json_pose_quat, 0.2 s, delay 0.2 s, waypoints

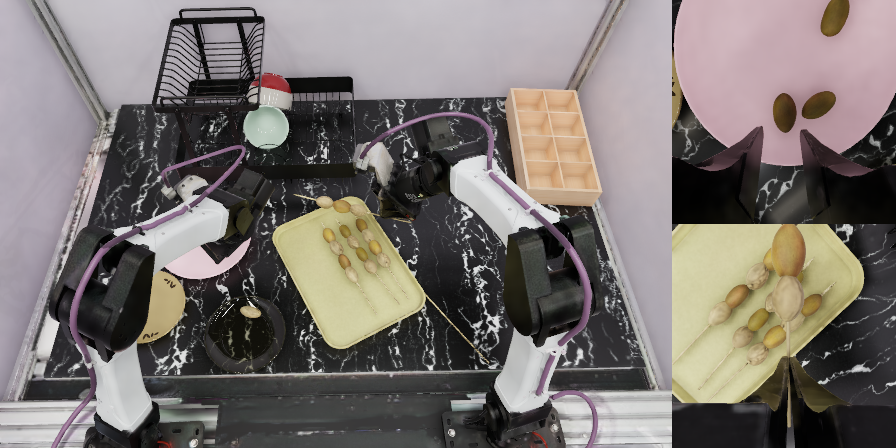R 384 -128 132, 21 64 -74, 95 -30 1, 1. L 366 202 62, 42 49 -76, 76 -66 0, 30. Camera -151 -25 956, 53 -1 -85, -4 -100 -1
{"right": {"position": [0.384, -0.128, 0.132], "rotation": [0.211, -0.751, -0.553, -0.294], "gripper": 0.001}, "left": {"position": [0.366, 0.202, 0.062], "rotation": [0.143, -0.854, -0.390, -0.313], "gripper": 0.030}}

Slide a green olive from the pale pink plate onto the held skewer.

{"right": {"rotation": [0.209, -0.751, -0.554, -0.292], "gripper": 0.000}, "left": {"position": [0.368, 0.200, 0.050], "rotation": [0.143, -0.850, -0.403, -0.309]}}
